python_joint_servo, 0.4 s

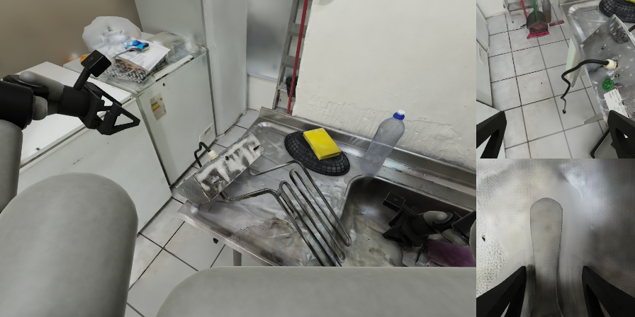R joints 16 61 2 -95 6 18 -47, 406 -412 -115, 29 29 -91, 72 -69 2, 49. L joints 4 46 37 -129 9 55 -81, 520 329 244, 54 -55 -64, -71 -70 1, 89. Torso joints 706. Base. Camera 62 61 573, 69 0 -73, 0 -100 0
right.servo_j([0.288, 1.068, 0.030, -1.662, 0.106, 0.312, -0.828])
right.gripper.move(0.049)
left.servo_j([0.075, 0.799, 0.638, -2.252, 0.149, 0.964, -1.406])
left.gripper.move(0.089)
torso.move(0.706)
base.move(0.000, 0.000, 0.000)

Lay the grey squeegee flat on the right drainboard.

right.servo_j([0.287, 1.066, 0.030, -1.662, 0.105, 0.312, -0.832])
right.gripper.move(0.006)
left.gripper.move(0.090)
